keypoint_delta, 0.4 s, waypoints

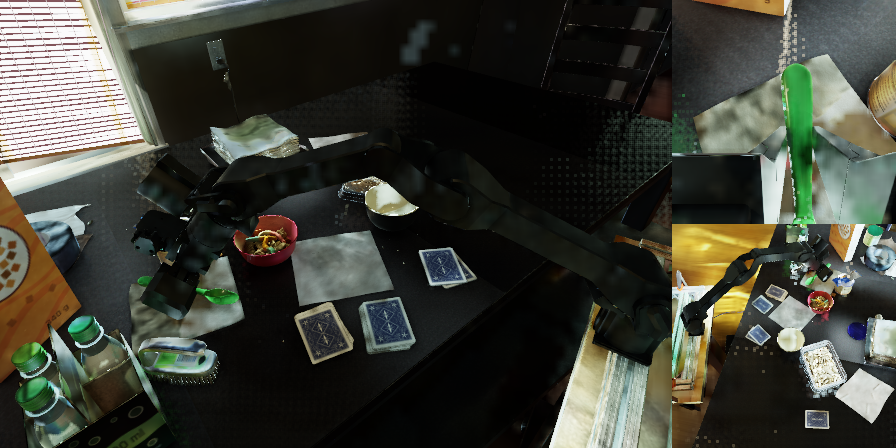R -287 447 438, -64 76 7, 9 -1 100, 16. Camera 503, -3 61 79, 100 6 0

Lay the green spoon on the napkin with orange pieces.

R499527500500499505499499496
